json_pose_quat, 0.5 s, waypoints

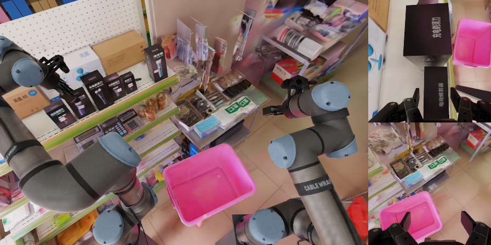R 374 -361 130, 49 1 -87, 1 -100 -1, 88. L 486 481 120, 20 -27 -94, -80 -59 0, 59. Camera -125 9 788, 57 0 -82, -1 -100 -1
{"right": {"position": [0.374, -0.361, 0.130], "rotation": [0.004, -0.968, -0.003, -0.251], "gripper": 0.088}, "left": {"position": [0.486, 0.481, 0.120], "rotation": [0.077, 0.880, -0.444, 0.154], "gripper": 0.059}}

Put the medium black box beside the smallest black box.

{"left": {"position": [0.431, 0.554, 0.207], "rotation": [0.075, 0.893, -0.415, 0.158], "gripper": 0.064}}
